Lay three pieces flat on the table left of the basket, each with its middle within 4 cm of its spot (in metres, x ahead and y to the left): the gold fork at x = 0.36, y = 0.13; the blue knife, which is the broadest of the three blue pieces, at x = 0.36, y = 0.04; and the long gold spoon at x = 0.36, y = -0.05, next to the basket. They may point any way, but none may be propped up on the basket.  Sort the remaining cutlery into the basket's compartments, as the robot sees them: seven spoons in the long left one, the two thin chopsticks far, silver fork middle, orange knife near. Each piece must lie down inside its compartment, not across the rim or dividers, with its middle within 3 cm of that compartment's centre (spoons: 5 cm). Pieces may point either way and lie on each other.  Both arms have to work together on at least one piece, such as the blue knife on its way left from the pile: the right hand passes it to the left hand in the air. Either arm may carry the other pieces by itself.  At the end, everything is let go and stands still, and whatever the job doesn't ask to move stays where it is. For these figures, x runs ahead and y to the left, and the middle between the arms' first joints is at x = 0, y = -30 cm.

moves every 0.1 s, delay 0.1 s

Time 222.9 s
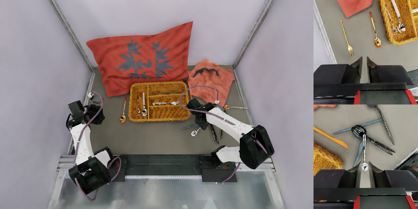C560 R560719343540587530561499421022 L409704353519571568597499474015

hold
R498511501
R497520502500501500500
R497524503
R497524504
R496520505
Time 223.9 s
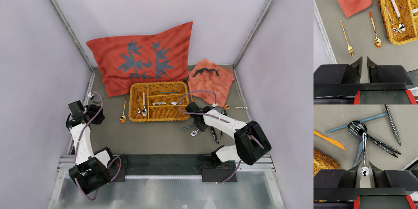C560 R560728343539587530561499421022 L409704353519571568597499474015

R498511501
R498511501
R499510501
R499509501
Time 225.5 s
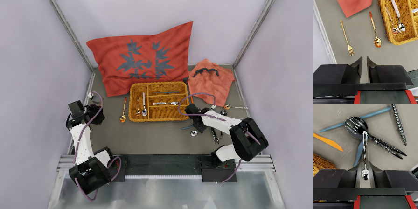C560 R560732343540587529560499420013 L409704353519571568597499474015

R500500500500500500488
hold
hold
hold
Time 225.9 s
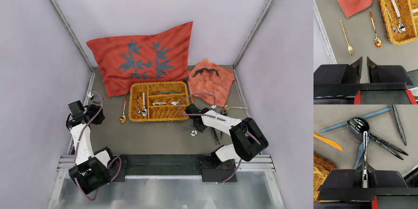C560 R560732343540587529560499420004 L409704353519571568597499474015

R500477500
R499454500
R499432501
R498418502
R501441497
R506468489496499498497
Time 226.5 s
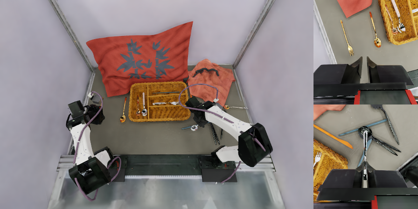C560 R558715347538587533560504420004 L409704353519571568597499474015

R508490487494499496497
R505494491496500497497
R501493496
R500493499
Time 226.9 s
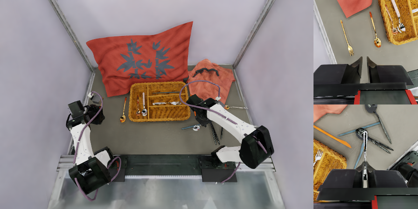C560 R560711344540587528560498420004 L409704353519571568597499474015

R499493501
R498494503
R498496502
R499498501
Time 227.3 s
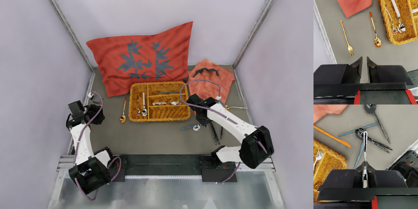C560 R560710344540587528560498420004 L409704353519571568597499474015

hold
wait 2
R486500507502495501497
R472500514503491502497
R460501519503488503497
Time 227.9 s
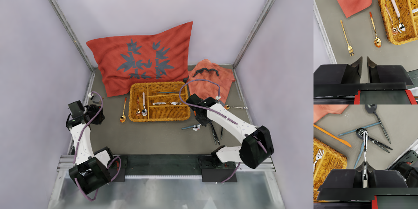C560 R557709344539587530563499422004 L409704353519571568597499474015

R468502518503491502497
R467502519503491503497
R465502519503490503497
R457501522503487503497
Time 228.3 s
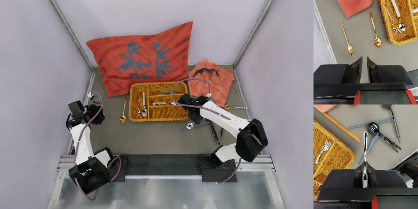C560 R547710349535587535569502428004 L409704353519571568597499474015

R465502518502489503497
R466503518502488503497
R464502519502487503497
R456502521502485504497
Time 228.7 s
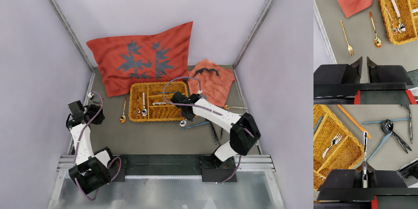C560 R537710354530587541576504435004 L409704353519571568597499474015

R463503517502487504497
R463503517502487504497
R461503517501486504497
R453502521501484505497
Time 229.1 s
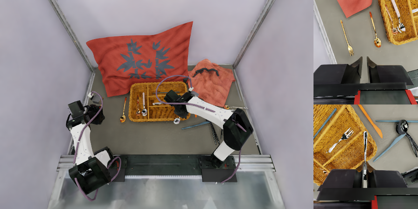C560 R528710359524586545582507443004 L409704353519571568597499474015

R460503517501486505497
R461503516501486505497
R460502517501485504497
R452501521501484505497
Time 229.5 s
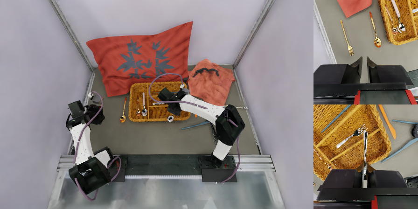C560 R517711364517586548587510452004 L409704353519571568597499474015

R460502516501486505497
R460503515501486505497
R459502516501485505497
R451501521501483505497
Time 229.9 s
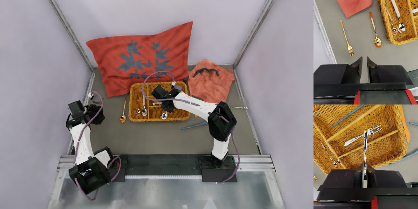C560 R507711369509586550592512462004 L409704353519571568597499474015

R459502517501485505497
R460503515500485505497
R459502515500484505497
R450500520501483506497
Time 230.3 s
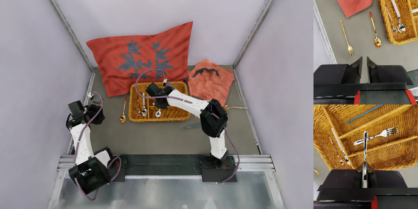C560 R496711374501586551595515473004 L409704353519571568597499474015

R459502515501485505497
R460503513500485505497
R459503514500484505497
R451500519501482506497
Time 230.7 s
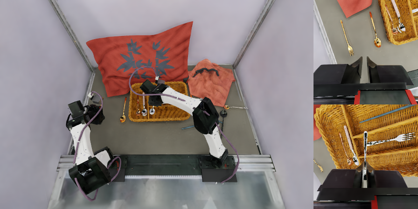C560 R485712379492586551597519483004 L409704353519571568597499474015

R461502513500485504497
R463507510499484503497
R463509509498484502497
R461508511499484502497
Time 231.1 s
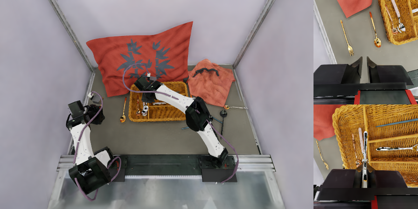C560 R473712385483585551597523494004 L409704353519571568597499474015

R470518508499486500497
R483526500498489497497
R490528497498491496497
R491523499499493497497
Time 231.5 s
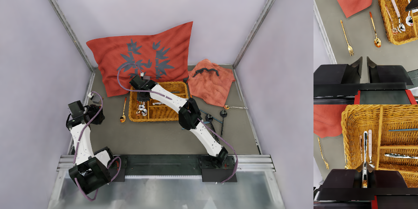C560 R466717388479585548597522502004 L409704353519571568597499474015

R490517502501494499497
R490511503501494500497
R491509503502495501497
R492509504502496501497
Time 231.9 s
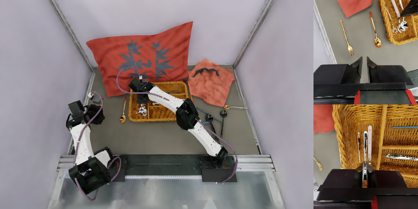C560 R465722387481587546598519505004 L409704353519571568597499474015

R493508504502496501497
R493511503502496501497
R493514504501496501497
R494515503501496501497
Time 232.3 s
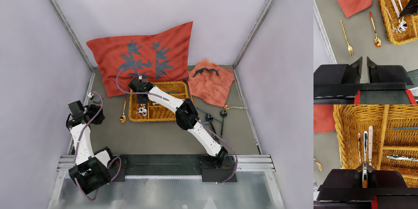C560 R464722387481586547598519505004 L409704353519571568597499474015

R495515502501496501497
R495514502501497501497
R495510502501497501497
R494506503501497502497
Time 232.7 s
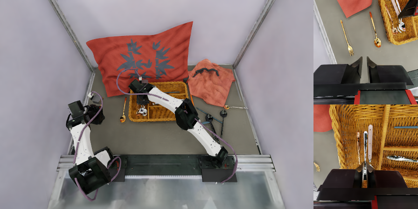C560 R465725387481587546598518505004 L409704353519571568597499474015

R494506503501497502497
R494506503501497502497
R495506502501497501497
R497506501
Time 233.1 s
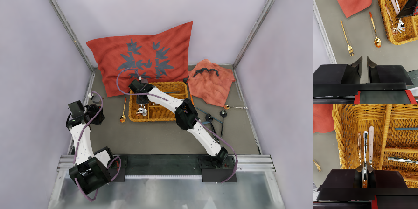C560 R464725388480586547598519506004 L409704353519571568597499474015

R498505500
R499505499
R500503499
hold
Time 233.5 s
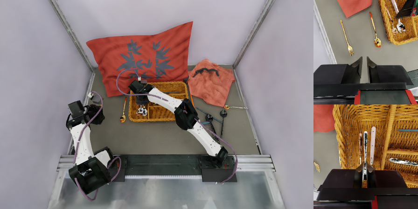C560 R463726388479586547598520509004 L409704353519571568597499474015

hold
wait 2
R501499500500500500517
R501499500500500500517
R501499500500500500515
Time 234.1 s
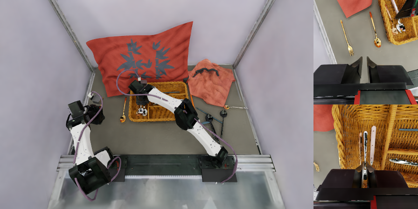C560 R463727388479586547598520509012 L409704353519571568597499474015

hold
hold
hold
hold
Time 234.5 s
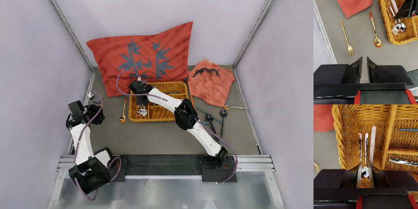C560 R463727388479586547598520509020 L409704353519571568597499474015

R501477500503501501500
R500455501507502502500
R509443498508505502500
R517430497509509502500
